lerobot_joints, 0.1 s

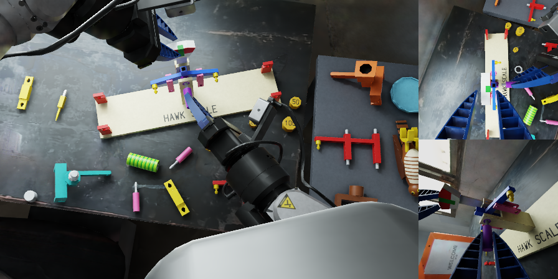R joints -2 -23 41 -101 74 20 68, 426 -28 113, 91 37 -17, -2 -38 -92, 15. L joints -98 35 -94 -50 -45 -60 -22, 497 -12 207, 0 -49 -87, -100 3 -1, 29. Camera 126 7 869, 28 -7 -96, -23 -97 0
{"right_j1.pos": -1.7, "right_j2.pos": -22.6, "right_j3.pos": 41.4, "right_j4.pos": -101.4, "right_j5.pos": 74.3, "right_j6.pos": 19.7, "right_j7.pos": 68.2, "right_grip.pos": 14, "left_j1.pos": -98.4, "left_j2.pos": 35.4, "left_j3.pos": -94.2, "left_j4.pos": -50.4, "left_j5.pos": -44.9, "left_j6.pos": -60.3, "left_j7.pos": -22.1, "left_grip.pos": 28}

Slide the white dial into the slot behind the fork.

{"right_j1.pos": -1.7, "right_j2.pos": -22.6, "right_j3.pos": 41.4, "right_j4.pos": -101.4, "right_j5.pos": 74.3, "right_j6.pos": 19.7, "right_j7.pos": 68.2, "right_grip.pos": 0, "left_j1.pos": -97.6, "left_j2.pos": 33.8, "left_j3.pos": -94.3, "left_j4.pos": -48.7, "left_j5.pos": -45.1, "left_j6.pos": -59.9, "left_j7.pos": -21.5, "left_grip.pos": 29}
